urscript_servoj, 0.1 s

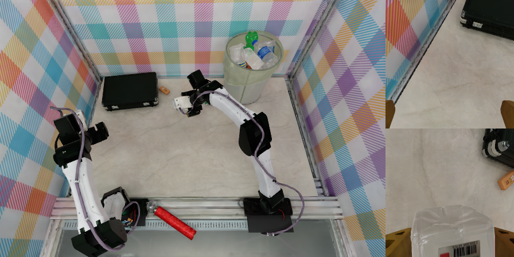R joints 34 129 119 -49 -15 -76, 441 42 137, 26 49 -83, 85 29 44, 61. L joints 25 50 59 -53 1 0, 235 415 253, 65 30 -70, 42 -91 0, 92. Camera -159 -1 970, 50 1 -87, 0 -100 -2
servoj([0.5947, 2.2525, 2.0762, -0.8624, -0.2605, -1.3341]) # right
rq_move(87) # right
servoj([0.4448, 0.8735, 1.0367, -0.9304, 0.0129, 0.0055]) # left
rq_move(3) # left

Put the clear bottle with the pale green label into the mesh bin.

servoj([0.5616, 2.0966, 2.0565, -0.8297, -0.2286, -1.2799]) # right
rq_move(173) # right
rq_move(2) # left
